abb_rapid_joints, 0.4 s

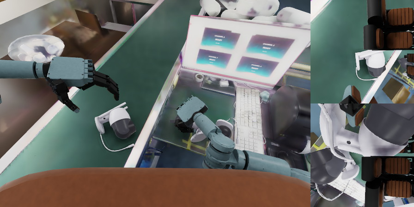R joints 126 -89 12 85 -24 -66 -141, 423 -156 84, -20 -51 -83, -98 8 18, 82, tips -72 -62 116, -98 -159 118, -72 -168 115, -14 -81 60, 5 -91 52. L joints -162 -32 -165 -101 -5 -27 -60, 378 234 301, -18 15 -97, 60 -77 -23, 119, tips -78 57 118, -107 190 104, -82 202 100, -12 82 61, 8 91 52. Torso joints 108. Base. Camera 62 3 692, 62 2 -79, 1 -100 -1
T_ROB_R: MoveAbsJ [125.7,-89.2,12.5,85.1,-24.3,-66.4,-141.2], vmax, fine, tool0;
T_ROB_R: g_MoveTo 81.7;
T_ROB_R: Set_thumb [-71.6,-61.5,115.6];
T_ROB_R: Set_index [-97.9,-159.2,117.6];
T_ROB_R: Set_middle [-72.2,-167.6,114.9];
T_ROB_R: Set_ring [-14.0,-80.8,60.3];
T_ROB_R: Set_little [5.5,-91.3,51.8];
T_ROB_L: MoveAbsJ [-162.3,-32.1,-164.8,-100.5,-5.1,-26.9,-59.8], vmax, fine, tool0;
T_ROB_L: g_MoveTo 118.5;
T_ROB_L: Set_thumb [-78.4,57.1,117.7];
T_ROB_L: Set_index [-106.6,189.7,104.0];
T_ROB_L: Set_middle [-81.6,201.7,100.2];
T_ROB_L: Set_ring [-12.1,82.2,60.6];
T_ROB_L: Set_little [8.3,91.2,51.7];
Set_torso [108.0];
Set_base [0.0,0.0,0.0];

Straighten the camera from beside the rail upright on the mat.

T_ROB_R: MoveAbsJ [125.7,-84.8,18.8,87.3,-19.8,-56.4,-137.0], vmax, fine, tool0;
T_ROB_R: g_MoveTo 32.3;
T_ROB_R: Set_thumb [-72.3,-61.2,115.9];
T_ROB_R: Set_index [-98.2,-159.8,117.5];
T_ROB_R: Set_middle [-72.1,-167.4,115.0];
T_ROB_R: Set_ring [-14.0,-81.0,60.8];
T_ROB_R: Set_little [5.5,-91.3,51.9];
T_ROB_L: g_MoveTo 118.7;
T_ROB_L: Set_thumb [-78.1,57.1,117.6];
T_ROB_L: Set_ring [-12.1,82.4,61.0];
T_ROB_L: Set_little [8.3,91.3,51.9];
Set_base [0.1,0.0,0.0];
